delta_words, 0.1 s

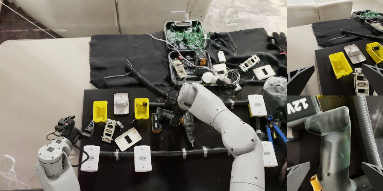R 167 1206 477, -21 98 3, 26 2 96, 85. L -253 1046 392, 23 55 80, 96 -1 -27, 90. Camera 1244, 1 90 44, 100 -1 0

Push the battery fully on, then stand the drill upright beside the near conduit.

R left 1 down 4 away 2 tipaway 0 close 1
